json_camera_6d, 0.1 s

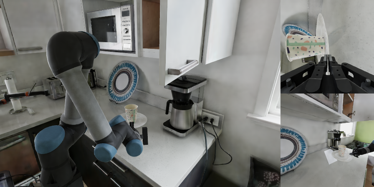R -53 218 1001, -10 -9 99, 5 99 9, 3. Camera 636, -3 -94 -35
{"arm": {"position": [-0.053, 0.218, 1.001], "rotation": [0.993, -0.061, 0.097, 0.052, 0.994, 0.091], "gripper": 0.003}}

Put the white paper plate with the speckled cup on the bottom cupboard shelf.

{"arm": {"position": [-0.022, 0.198, 0.968], "rotation": [0.998, -0.040, 0.040, 0.036, 0.995, 0.090], "gripper": 0.000}}
